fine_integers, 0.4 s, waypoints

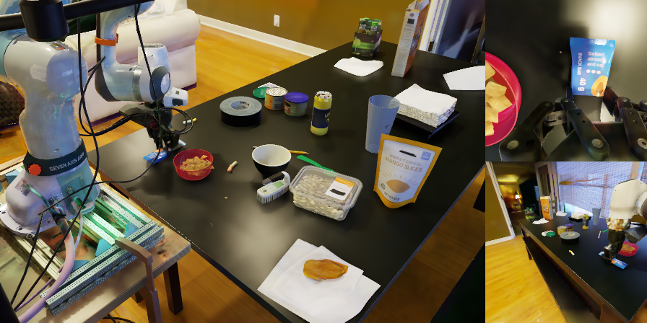R 348 72 19, 0 0 -100, -1 100 0, 44. Camera -312 -816 716, 63 53 -57, 65 -76 0
34791,7184,1884,-96,31386,58,4426

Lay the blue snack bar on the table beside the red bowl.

34773,7156,1945,-7,31387,-3,5861
